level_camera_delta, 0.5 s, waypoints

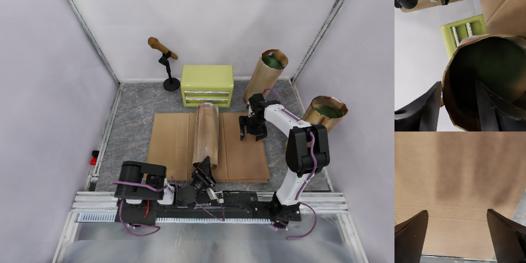R 240 808 414, -8 99 13, 100 8 -2, 76. L 21 743 267, 64 9 76, -24 97 8, 41. Camera 853, -3 87 49, 100 3 0

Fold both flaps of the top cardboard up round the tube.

R549496502495497504501 L503485449499502499508
